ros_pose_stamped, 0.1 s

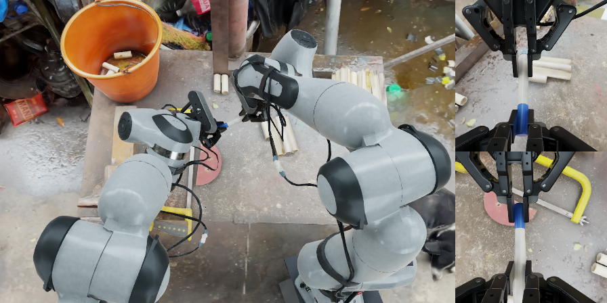R 497 -218 144, -5 40 -91, 99 10 0, 18. L 486 -139 140, 8 -69 -72, -100 -10 -1, 17. Camera 3 -8 1372, 31 -10 -95, -30 -95 0
right_pose: {position: {x: 0.4967, y: -0.2181, z: 0.1438}, orientation: {x: -0.655, y: -0.727, z: -0.137, w: 0.155}}
right_gripper: {position: 0.0178}
left_pose: {position: {x: 0.4856, y: -0.1388, z: 0.1402}, orientation: {x: 0.685, y: -0.624, z: 0.283, w: 0.249}}
left_gripper: {position: 0.0166}

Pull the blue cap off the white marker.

right_pose: {position: {x: 0.4972, y: -0.2212, z: 0.1437}, orientation: {x: -0.659, y: -0.725, z: -0.136, w: 0.147}}
right_gripper: {position: 0.0002}
left_pose: {position: {x: 0.4837, y: -0.1399, z: 0.1386}, orientation: {x: 0.685, y: -0.624, z: 0.281, w: 0.249}}
left_gripper: {position: 0.0003}
